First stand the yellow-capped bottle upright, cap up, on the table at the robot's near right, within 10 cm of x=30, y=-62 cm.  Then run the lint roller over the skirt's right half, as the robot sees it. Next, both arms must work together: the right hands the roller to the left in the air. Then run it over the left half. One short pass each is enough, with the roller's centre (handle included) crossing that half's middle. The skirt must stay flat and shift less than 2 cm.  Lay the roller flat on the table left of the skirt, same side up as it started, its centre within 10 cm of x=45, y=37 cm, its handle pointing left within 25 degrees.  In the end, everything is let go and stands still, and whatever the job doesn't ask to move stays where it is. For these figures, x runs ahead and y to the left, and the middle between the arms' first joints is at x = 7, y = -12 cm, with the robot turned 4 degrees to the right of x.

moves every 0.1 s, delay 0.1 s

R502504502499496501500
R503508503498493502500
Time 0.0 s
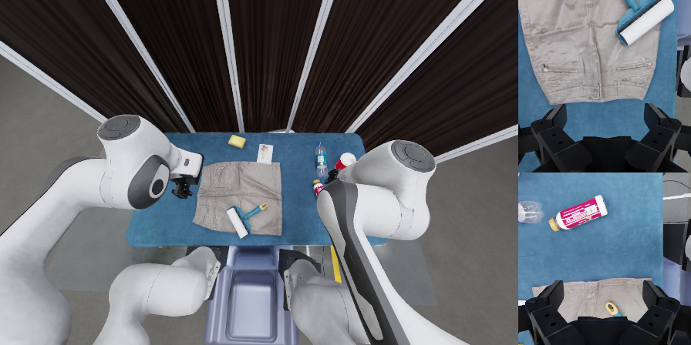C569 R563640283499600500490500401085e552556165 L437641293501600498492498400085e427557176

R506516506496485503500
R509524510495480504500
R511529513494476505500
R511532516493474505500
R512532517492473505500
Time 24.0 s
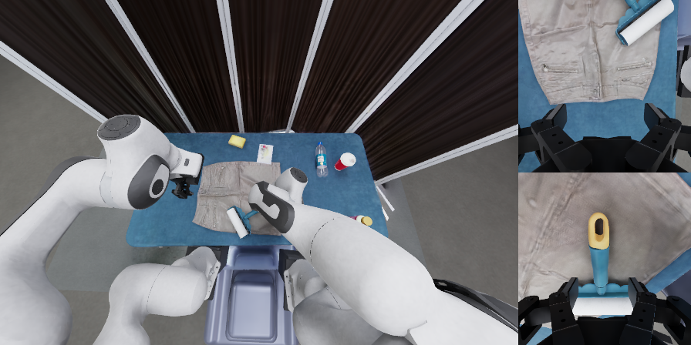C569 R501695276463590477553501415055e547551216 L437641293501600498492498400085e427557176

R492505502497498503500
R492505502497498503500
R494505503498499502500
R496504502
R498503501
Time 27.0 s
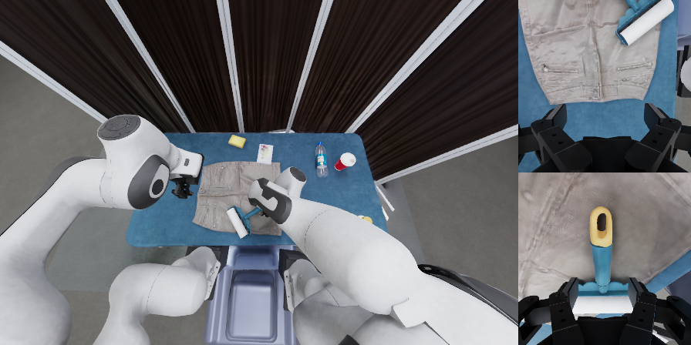C569 R499698276459588475553500415055e545552221 L437641293501600498492498400085e427557176

R499561502500497498500
R498550505500497498500
R496536508501497499460
R495523510502497499460
R495514510502498500460
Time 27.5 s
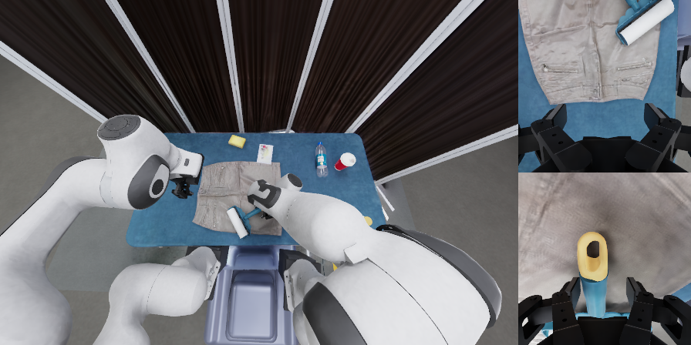C569 R500711274460588473553498415046e540557232 L437641293501600498492498400085e427557176

R496510509502498500460
R497509508502498500468
R497509507502498500471
R497509507502499500471
R498509506501499499471
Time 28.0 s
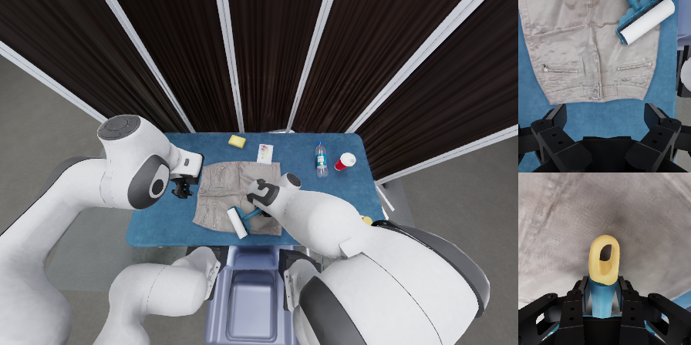C569 R499712275460588474554500416029e539558233 L437641293501600498492498400085e427557176

R500509505
R501509504
R502509503
R502509503
R502509503
R502508503
R502508503
R502508503
R502500503
R502492503
R502475503
R502459503
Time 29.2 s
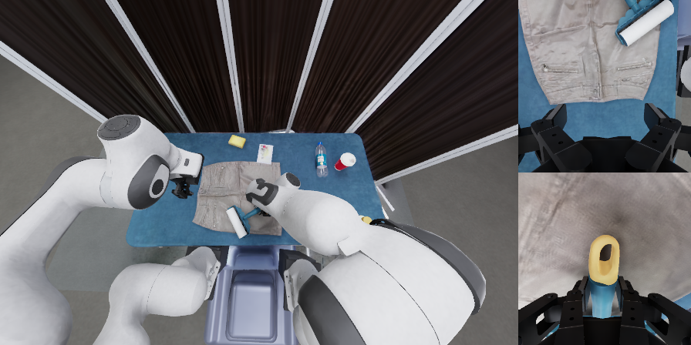C569 R498712276460588474555500416029e539558233 L437641293501600498492498400085e427557176

R503460501
R503466497
R505476493
R508485489
R509490488497500499490
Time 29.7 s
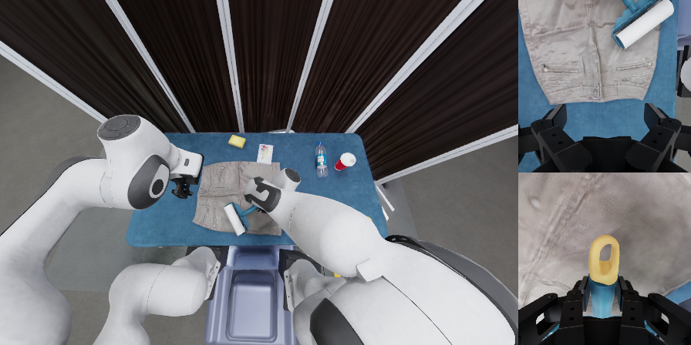C569 R496704279460589477555503416029e542555227 L437641293501600498492498400085e427557176

R509490489497500499490
R507490491
R504491495
R502494498
R500497499
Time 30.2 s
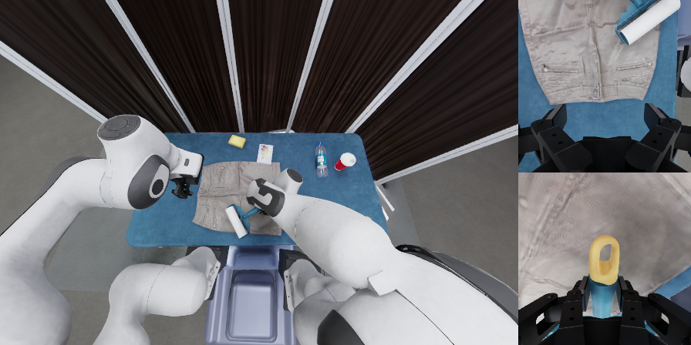C569 R499702276461588474555500416029e543554225 L437641293501600498492498400085e427557176

hold
R500502501
R500503501
R499503502
R499503502
R499503501
R499503502
R499503502
R499503502
R508502509500501499490
R516500518501502498490
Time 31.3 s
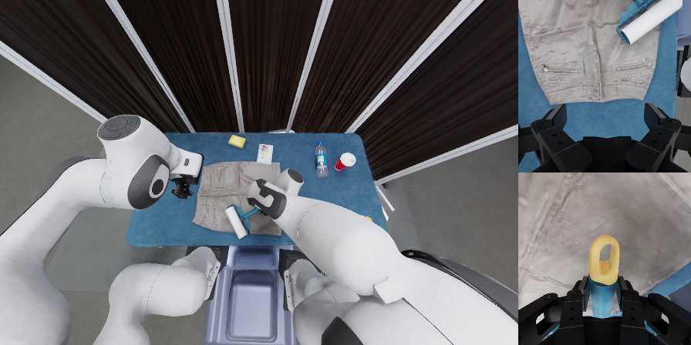C569 R499701276461588474555500416029e544553223 L437641293501600498492498400085e427557176

R526498528502503496490
R533496534502504495490
R535495537503504494490
R525496528502503496490
R524496527501503496490
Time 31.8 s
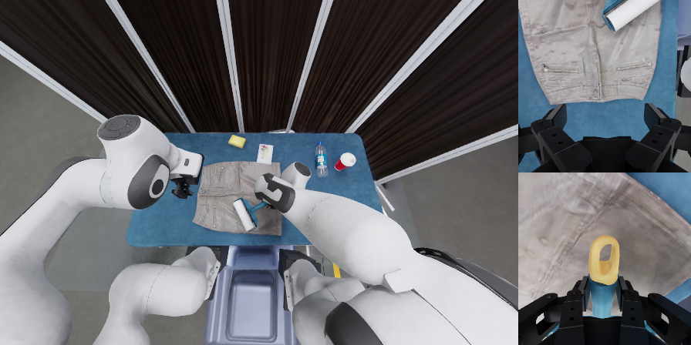C569 R510700285465591478552500415029e546553225 L437641293501600498492498400085e427557176

R525497527501503496490
R529496531501503495490
R523497526501503496490
R525496527501503496490 L501501500500503500500
R526496529501503496490 L502501500500505500500
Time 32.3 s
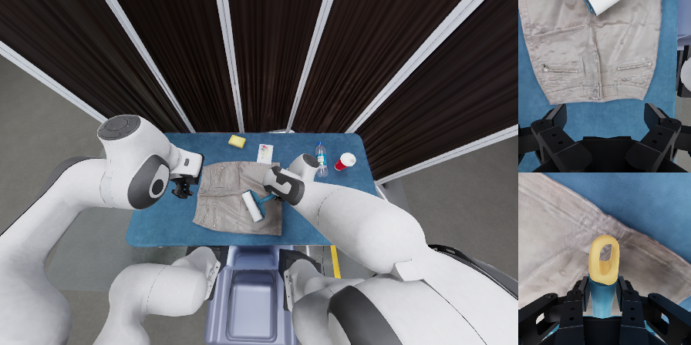C569 R520699295470594482549499413029e548554227 L437641293501600498492498400085e427557176

R530496532501503495490 L503502500501508500500
R523496526501503496490 L503502500501507500500
R524497528501503496490 L504503501501511500500
R525498529501503496490 L506504501501514500500
R530499533502503495490 L507505502502517500500
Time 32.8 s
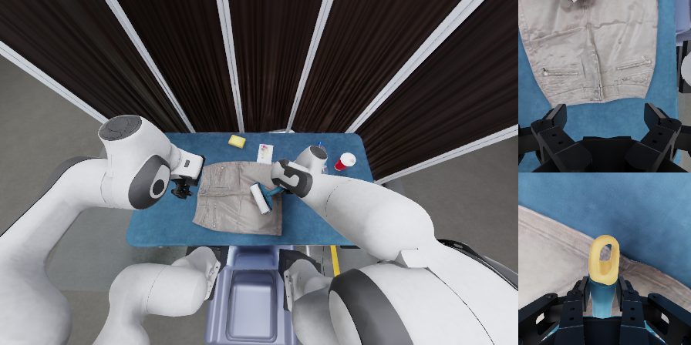C569 R530698305475596486546499411029e549555230 L437641293501600498485498401085e427557176

R523499527501503496490 L505505502502514501500
R513511520501502497490 L505506503502518501500
R503524513500502498490 L505507504503522501500
R489527505 L507508504503526501500
R479526501 L508509504503528501500
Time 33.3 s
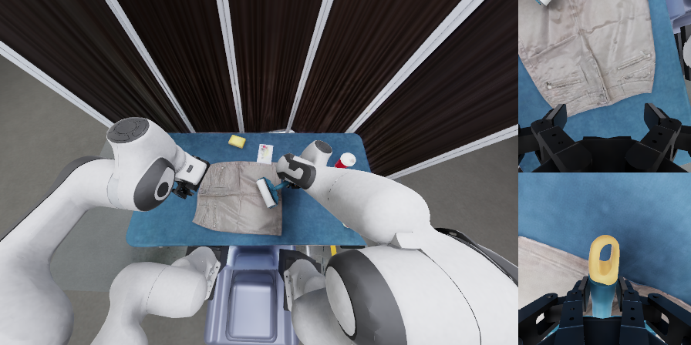C569 R538700311478597487544498410029e550557235 L440643293500600499464499407085e425557177

R467518497 L508509504503529501500
R458510494 L508509505503530501500
R455504491503502500490 L508509505504530501500
R454503488503502500490 L509509505504530501500
R455503485503503500490 L509509504503530501500
